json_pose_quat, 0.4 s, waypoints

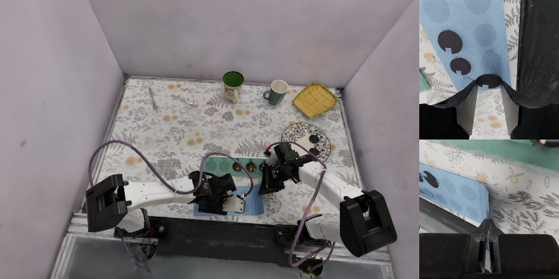R 154 -152 43, -1 46 -89, 5 -88 -46, 1. L 91 49 58, -1 -27 -96, -99 12 -2, 35. Camera -100 44 937, 47 2 -88, 4 -100 0
{"right": {"position": [0.154, -0.152, 0.043], "rotation": [0.239, -0.971, -0.027, -0.004], "gripper": 0.001}, "left": {"position": [0.091, 0.049, 0.058], "rotation": [0.095, 0.656, -0.742, 0.097], "gripper": 0.035}}

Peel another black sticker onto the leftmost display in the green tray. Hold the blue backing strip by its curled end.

{"right": {"position": [0.154, -0.153, 0.042], "gripper": 0.000}, "left": {"position": [0.087, 0.051, 0.058], "rotation": [0.107, 0.654, -0.742, 0.100], "gripper": 0.025}}
